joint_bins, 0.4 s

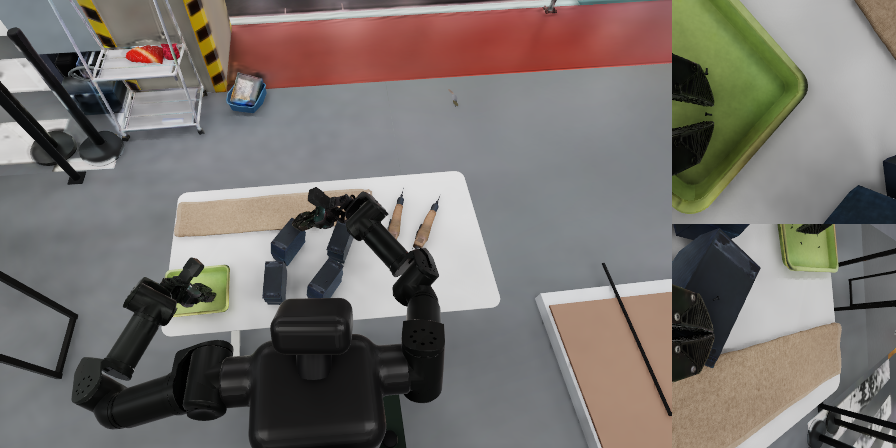R joints -57 -14 54 -59 -18 22 53, 589 75 123, 14 79 -60, 99 -17 1, 0. L joints 9 65 -4 -109 27 46 -37, 389 386 22, 32 -32 -89, -70 -72 0, 16. Camera -157 -48 1408, 50 -2 -87, -6 -100 -2

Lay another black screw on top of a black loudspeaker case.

128 128 128 128 128 128 128 0 127 127 126 130 126 126 129 45
